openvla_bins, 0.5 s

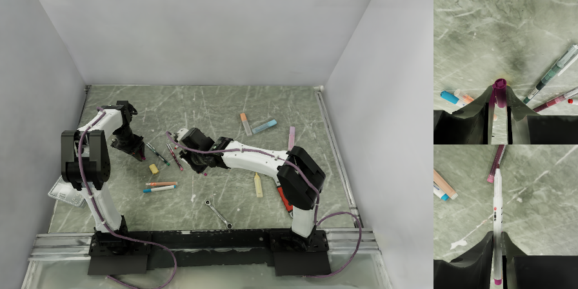R -83 79 974, -47 12 88, 62 -67 42, 9. L -304 48 1034, -6 54 84, 42 -75 51, 12. Camera 968, 3 -52 -85

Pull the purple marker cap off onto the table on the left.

172 108 148 137 154 182 0 127 137 142 128 128 128 0
